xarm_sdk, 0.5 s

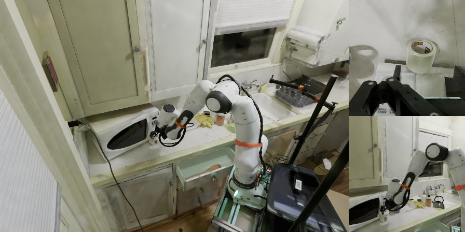R 641 -72 103, 40 -10 -91, 24 97 0, 75. Camera -9 792 1095, 40 -69 -60, -87 -50 0
arm.set_servo_cartesian([641.4, -72.4, 103.2, 180.0, 24.6, 166.0])
arm.set_gripper_position(720)

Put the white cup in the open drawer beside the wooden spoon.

arm.set_servo_cartesian([673.9, -79.4, 34.2, 180.1, 24.7, 163.6])
arm.set_gripper_position(715)
